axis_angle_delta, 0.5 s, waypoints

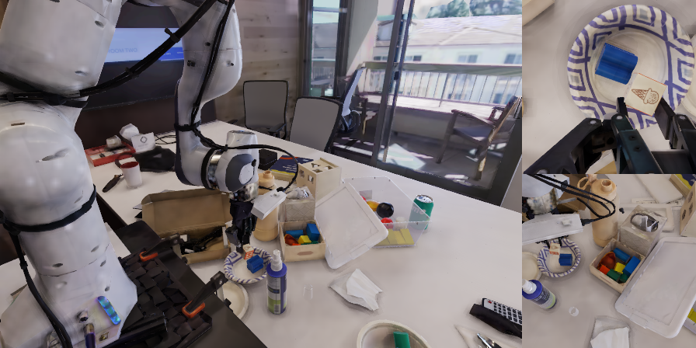R 377 19 91, -8 -4 -100, -96 -27 9, 32. Camera -17 -483 632, 62 65 -43, 71 -70 -3

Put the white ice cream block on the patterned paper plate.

position: -1.4 0.6 -0.5; rotation: -0.54 -0.49 0.68 2.5; gripper: 2.0
